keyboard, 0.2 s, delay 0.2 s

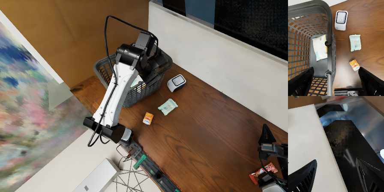R 499 454 146, -9 -29 95, 23 -94 -27, 72. L 32 464 404, 31 85 43, 56 20 -81, 80. Camera 819, 0 85 52, 100 0 0

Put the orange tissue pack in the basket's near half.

L> d6 f18 s19 k4 q4 x1
